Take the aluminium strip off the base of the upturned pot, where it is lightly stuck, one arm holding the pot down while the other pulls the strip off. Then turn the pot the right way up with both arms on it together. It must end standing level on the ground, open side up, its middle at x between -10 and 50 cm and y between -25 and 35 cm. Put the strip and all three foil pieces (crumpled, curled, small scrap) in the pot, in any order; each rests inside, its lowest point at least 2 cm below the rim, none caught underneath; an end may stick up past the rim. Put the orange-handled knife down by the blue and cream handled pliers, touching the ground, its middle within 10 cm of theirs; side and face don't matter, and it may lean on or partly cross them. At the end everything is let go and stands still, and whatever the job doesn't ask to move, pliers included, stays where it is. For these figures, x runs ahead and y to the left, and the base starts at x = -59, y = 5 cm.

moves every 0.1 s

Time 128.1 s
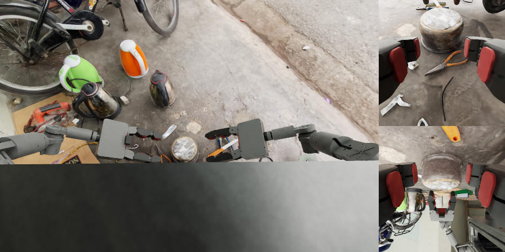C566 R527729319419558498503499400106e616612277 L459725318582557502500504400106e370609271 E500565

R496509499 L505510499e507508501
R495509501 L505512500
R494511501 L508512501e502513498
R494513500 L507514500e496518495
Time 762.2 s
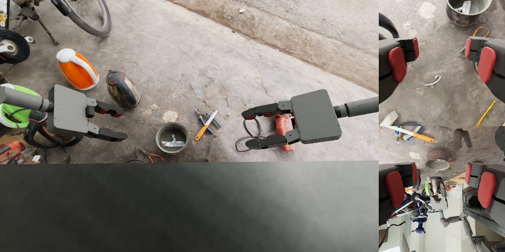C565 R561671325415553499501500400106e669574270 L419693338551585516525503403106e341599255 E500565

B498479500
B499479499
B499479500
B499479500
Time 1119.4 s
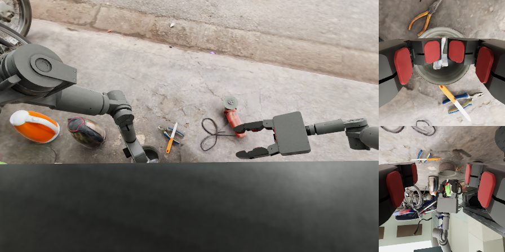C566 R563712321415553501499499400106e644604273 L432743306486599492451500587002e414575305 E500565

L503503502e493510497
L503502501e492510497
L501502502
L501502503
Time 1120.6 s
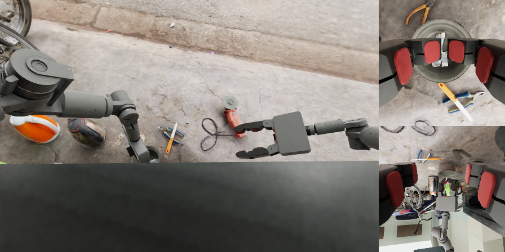C566 R563712321415553501499499400106e644604273 L435746308486599492451500587002e411582303 E500565

hold
hold
hold
L501505499
L502511499
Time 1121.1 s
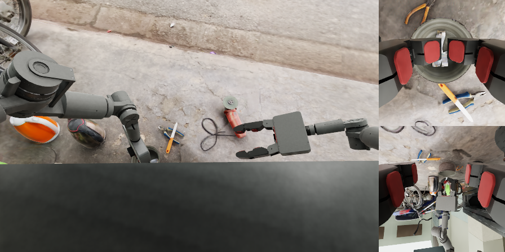C566 R563712321415553501499499400106e644604273 L436747308486599492451500587002e412583302 E500565

L503513497
L502510498
L502508498
L501509499
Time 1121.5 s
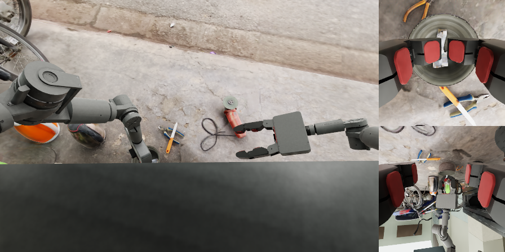C566 R563712321415553501499499400106e644604273 L436751307486599492451500587002e413588300 E500565

L501509499e497512493
L501508498e497512493
L500508499
L500507499
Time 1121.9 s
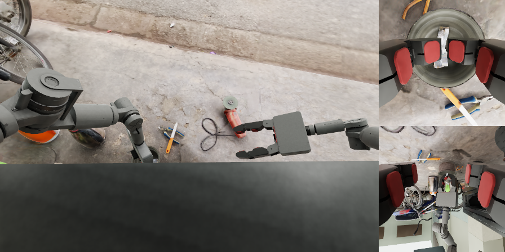C566 R563712321415553501499499400106e644604273 L437755307486599492451500587002e414592297 E500565

L500505499
L500505500
L501505500
L501504499
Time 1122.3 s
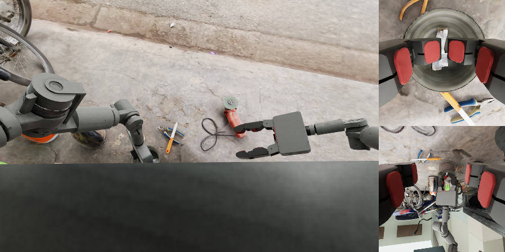C566 R563712321415553501499499400106e644604273 L436757307485599492451500587002e414595295 E500565

L500504499
L500504499
L500503499
L500503500e497506496
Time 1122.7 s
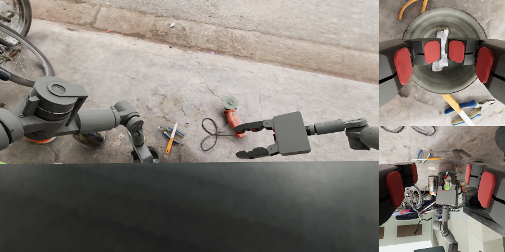C566 R563712321415553501499499400106e644604273 L437758307486599492451500587002e415596294 E500565

L500504500e497507495
L500503500
L499502500
L500503500
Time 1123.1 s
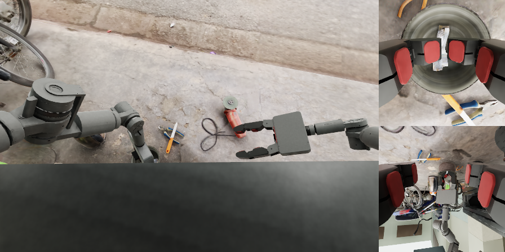C566 R563712321415553501499499400106e644604273 L437760307486599492451500587002e415598293 E500565

L500503500
L500503500
L500503499
L500502499
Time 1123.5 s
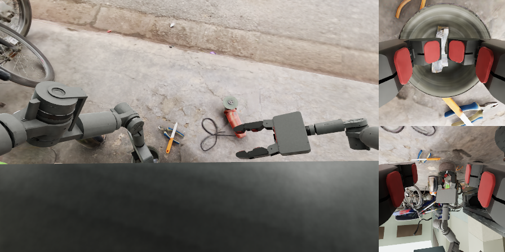C566 R563712321415553501499499400106e644604273 L436761307485599492451500587002e416599291 E500565

hold
hold
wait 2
L500500500500500500514
L500500500500500500508
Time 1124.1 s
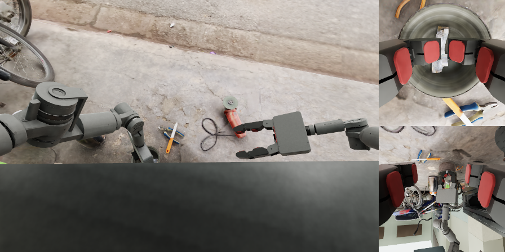C566 R563712321415553501499499400106e644604273 L436761307485599492451500587004e416599291 E500565

L501500500500500500508
L501500500500500500507
L500500501501500500507
L500500500500500500529
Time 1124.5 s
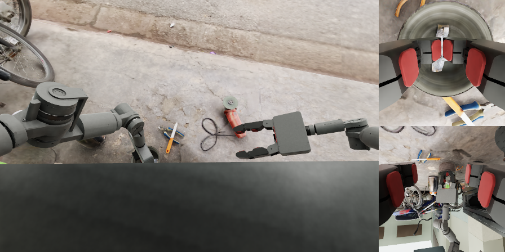C566 R563712321415553501499499400106e644604273 L437761307486599492451500587018e416600291 E500565

L500499500500500500529
L499499500500500500505
L500500500500500500518
hold
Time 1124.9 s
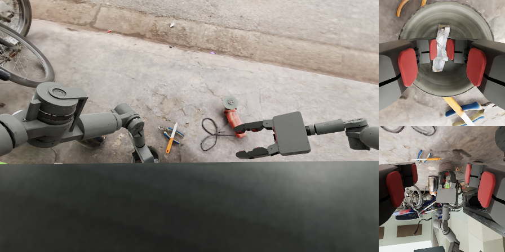C566 R563712321415553501499499400106e644604273 L437761307486599492451500587026e416600291 E500565

L500500500500500500509
L500499500500500500515
hold
L500500500500500500507
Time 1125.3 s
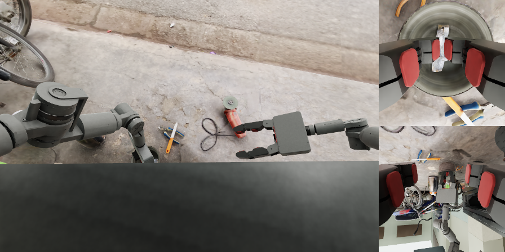C566 R563712321415553501499499400106e644604273 L437761307486599492451500587028e416600291 E500565

L500500500500500500519
hold
L500499500500500500506
L500500500500500500523
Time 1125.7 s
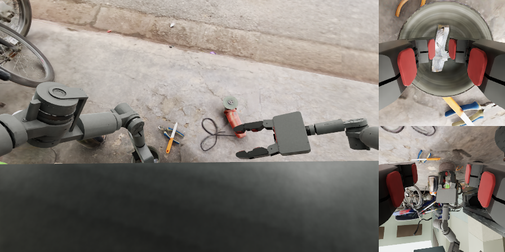C566 R563712321415553501499499400106e644604273 L437761307486599492451500587036e416600291 E500565

hold
L500499500500500500505
L500499500500500500527
hold
